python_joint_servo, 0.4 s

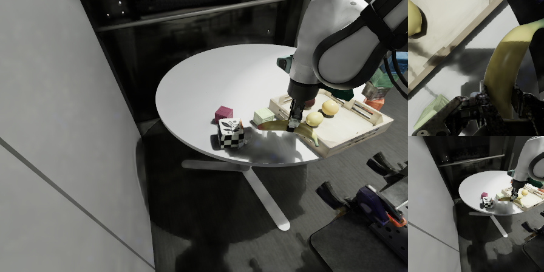R joints 5 15 9 -142 -4 156 -26, 461 114 95, 0 0 -100, -70 72 0, 31. Camera 141 525 527, 66 -25 -71, -41 -91 -7
arm.servo_j([0.087, 0.255, 0.149, -2.478, -0.074, 2.725, -0.452])
arm.gripper.move(0.031)

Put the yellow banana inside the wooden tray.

arm.servo_j([0.060, 0.246, 0.138, -2.486, -0.058, 2.728, -0.375])
arm.gripper.move(0.000)
